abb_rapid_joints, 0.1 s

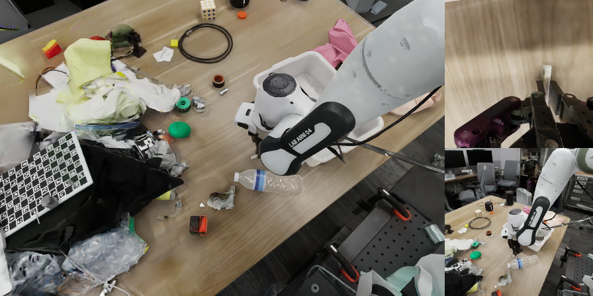R joints 7 40 0 -123 -4 165 -63, 540 72 13, 0 0 -100, -96 28 0, 8. Camera 310 406 826, 35 -28 -89, -62 -78 0
MoveAbsJ [6.8,40.5,0.1,-123.2,-4.0,164.8,-63.5], vmax, fine, tool0;
g_MoveTo 8.0;

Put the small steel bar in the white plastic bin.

MoveAbsJ [6.7,36.6,0.4,-124.7,-4.2,162.1,-64.1], vmax, fine, tool0;
g_MoveTo 0.1;
